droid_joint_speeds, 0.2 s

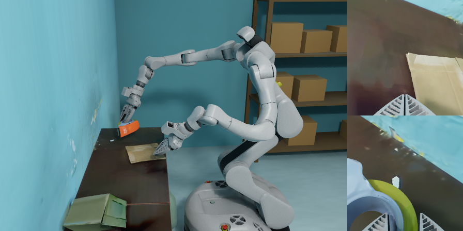R joints 20 -46 -72 -78 65 -59 9, 702 -197 101, 44 25 -86, 56 -82 5, 36. L joints 57 24 -17 -122 -86 74 38, 522 227 77, 64 -30 -71, -1 -92 38, 0. Camera 594 1784 854, -10 -93 -34, -99 10 0

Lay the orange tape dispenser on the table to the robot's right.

[0.02, -0.02, -0.15, 0.29, -0.25, 0.25, 0.28, 1.00, 0.00, 0.00, 0.00, 0.00, 0.00, 0.00, 0.00, 1.00]
